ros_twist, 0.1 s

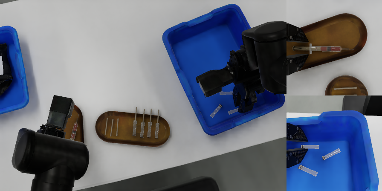R 342 -308 38, -34 -3 -94, 94 9 -34, 15. L 340 188 18, 0 0 -100, -45 -89 0, 26. Camera 255 -4 1021, 18 -5 -98, -25 -97 0

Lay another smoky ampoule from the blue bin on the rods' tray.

right_twist: {linear: {x: -0.005, y: 0.001, z: -0.029}, angular: {x: 0.00, y: 0.00, z: 0.00}}
right_gripper: {position: 0.014}
left_twist: {linear: {x: 0.000, y: 0.000, z: 0.000}, angular: {x: 0.00, y: 0.00, z: 0.00}}
left_gripper: {position: 0.027}
